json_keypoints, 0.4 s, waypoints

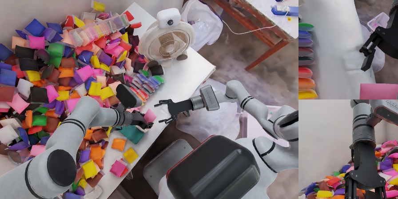R 260 -74 129, 37 93 -3, 93 -37 0, 63. L 274 -14 117, -24 -46 -85, -96 -4 29, 48. Camera 180 42 849, 21 -16 -97, -61 -79 0
{"right": {"points": [215.2, -185.6, 132.7, 221.4, -58.8, 129.0, 298.6, -89.9, 128.8]}, "left": {"points": [302.6, 41.9, 219.3, 241.3, -15.3, 126.9, 306.4, -12.3, 107.0]}}

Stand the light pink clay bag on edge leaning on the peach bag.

{"right": {"points": [215.3, -185.8, 133.3, 221.2, -58.9, 129.0, 299.0, -90.3, 128.9]}, "left": {"points": [303.8, 29.8, 214.7, 252.2, -28.4, 120.2, 298.7, -38.7, 113.5]}}
